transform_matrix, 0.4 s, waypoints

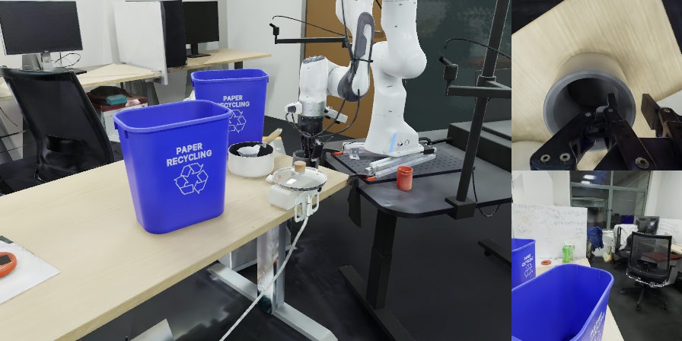R 350 97 63, 0 3 -100, 0 100 3, 34. Camera 894 1288 593, -26 -88 -40, -96 29 -1
matrix: -1.000 -0.004 0.002 0.350 -0.004 0.999 0.034 0.097 -0.002 0.034 -0.999 0.063; gripper: 0.034

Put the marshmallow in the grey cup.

matrix: -0.997 0.073 -0.002 0.361 0.073 0.997 0.032 0.095 0.004 0.031 -0.999 0.116
